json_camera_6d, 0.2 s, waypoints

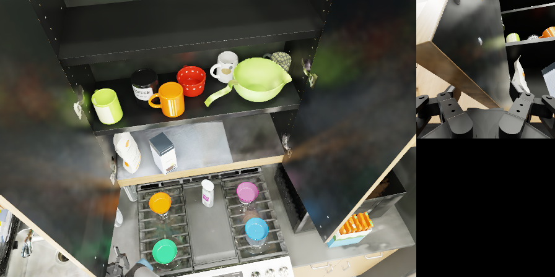R -391 433 1202, -25 -95 -19, 94 -28 20, 70. Camera 1741, -1 -60 -80
{"arm": {"position": [-0.391, 0.433, 1.202], "rotation": [0.241, 0.125, -0.962, 0.939, -0.282, 0.198], "gripper": 0.070}}

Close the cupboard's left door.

{"arm": {"position": [-0.392, 0.433, 1.200], "rotation": [0.245, 0.135, -0.960, 0.938, -0.286, 0.199], "gripper": 0.070}}
